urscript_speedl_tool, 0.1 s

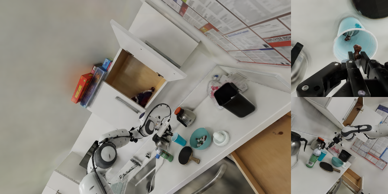R -273 473 993, -5 96 26, -98 0 -19, 17. Camera 637, -13 9 99, 57 82 0

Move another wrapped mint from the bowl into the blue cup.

speedl(in_tool([0.035, 0.002, 0.087, 0.00, 0.00, 0.00]), a=5)
rq_move(255)
